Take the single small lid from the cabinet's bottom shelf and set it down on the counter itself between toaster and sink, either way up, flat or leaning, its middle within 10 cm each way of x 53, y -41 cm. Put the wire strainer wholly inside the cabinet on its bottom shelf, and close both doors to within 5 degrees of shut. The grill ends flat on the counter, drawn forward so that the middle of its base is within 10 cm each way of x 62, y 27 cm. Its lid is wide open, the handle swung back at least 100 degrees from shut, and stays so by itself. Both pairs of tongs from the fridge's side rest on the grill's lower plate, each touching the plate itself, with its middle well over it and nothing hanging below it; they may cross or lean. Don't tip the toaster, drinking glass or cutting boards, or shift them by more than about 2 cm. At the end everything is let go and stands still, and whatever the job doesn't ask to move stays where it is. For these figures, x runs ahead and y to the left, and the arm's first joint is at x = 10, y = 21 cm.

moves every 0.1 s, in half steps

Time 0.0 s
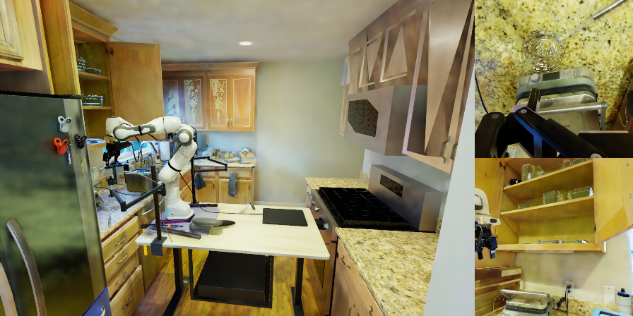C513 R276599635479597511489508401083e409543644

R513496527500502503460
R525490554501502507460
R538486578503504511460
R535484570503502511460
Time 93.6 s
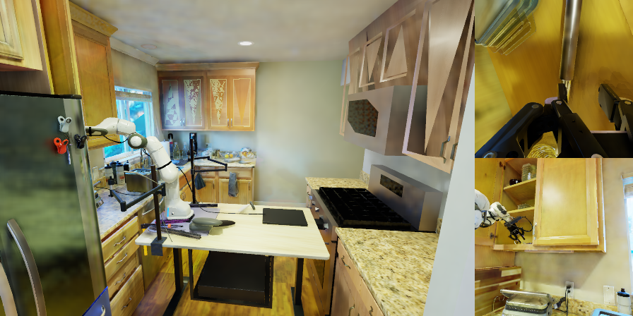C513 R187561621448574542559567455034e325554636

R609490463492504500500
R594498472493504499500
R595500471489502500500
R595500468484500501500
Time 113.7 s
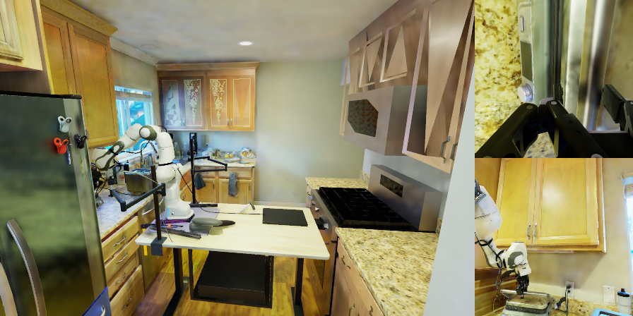C513 R216655655465594497407465487042e343542658

R482516501503502506500
R483516500503502506500
R483514500503502506500
R484510498503502506500
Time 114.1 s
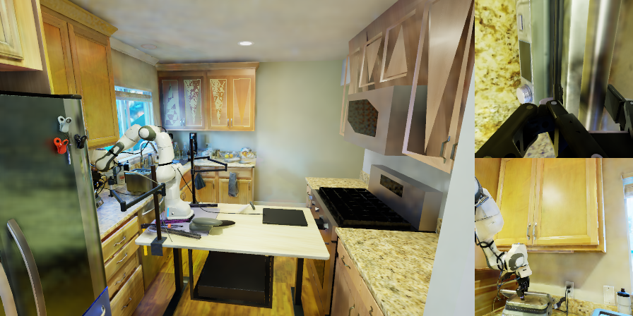C513 R215657655466594497407465487042e341543659

R487506498503502506500
R489502497503502506500
R490500499503502506500
R490500499503502506500
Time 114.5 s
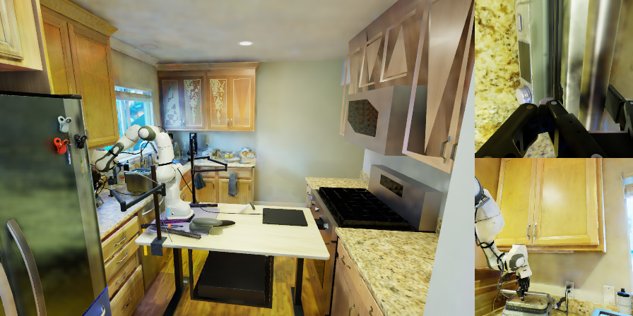C513 R215657655465594497407465487042e340543659

R490500499503502506500
R492502497503500506500
R497502497
hold
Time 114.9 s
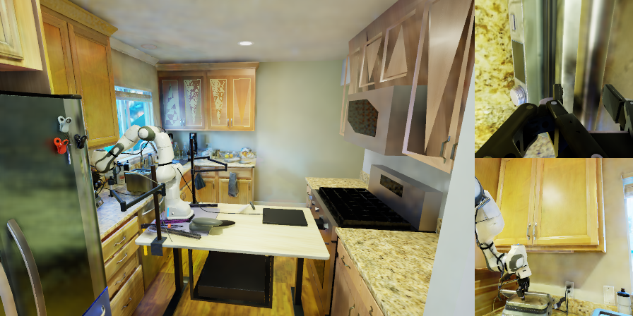C513 R213657655463593498408463487042e340543659

R504502501500500500490
R506500503500500500490
R504500501500500500493
R504500501
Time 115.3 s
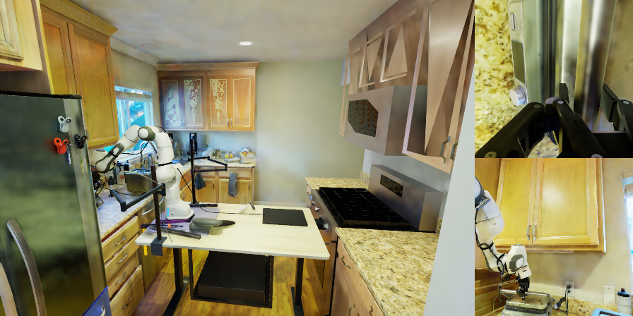C513 R213657655463593498408463487032e340544659

R504500501
R503498500
hold
R503496500
R503496500
R503496500
R503496500500500500468
R503496500500500500468
R503498500500500500471
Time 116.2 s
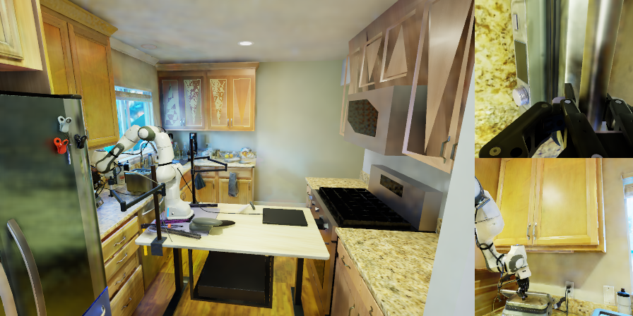C513 R214658655463593498408463487020e340543659

R497494500500500500480
R497494500500500500481
R497494500500500500481
R497494500500500500481
R497494500
R497494500
R497494500
R497494500
R497494500
R497494500
R497494500
R497494500
R497494500
R497494500
R497494500
R497494500
R514484500
R530476499
R545468498
R562460498
